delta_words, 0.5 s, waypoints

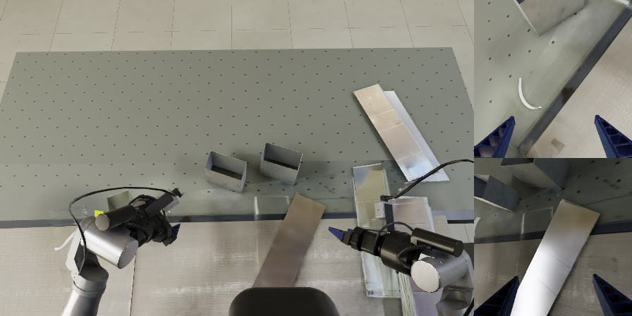R 278 1034 312, -52 65 55, 82 57 10, 75. L -192 1038 359, 35 79 51, 64 20 -74, 81. Camera 1174, 0 89 46, 100 0 0

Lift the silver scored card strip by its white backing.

R left 28 down 9 near 31 tipnear 10 cw 2 tipleft 13 close 12 L right 44 down 5 near 48 tipnear 4 cw 14 tipleft 8 close 10
